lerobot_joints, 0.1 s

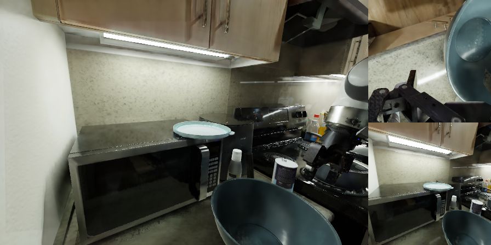R joints -2 -29 -15 -160 11 131 -7, 350 -49 192, 6 25 -97, 23 94 26, 87. Camera 180 481 440, 87 -43 -22, -44 -90 3
{"j1.pos": -2.0, "j2.pos": -29.0, "j3.pos": -15.0, "j4.pos": -159.8, "j5.pos": 10.7, "j6.pos": 130.7, "j7.pos": -7.3, "grip.pos": 100}

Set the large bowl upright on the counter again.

{"j1.pos": -1.9, "j2.pos": -29.6, "j3.pos": -14.8, "j4.pos": -160.2, "j5.pos": 10.8, "j6.pos": 130.6, "j7.pos": -7.1, "grip.pos": 100}
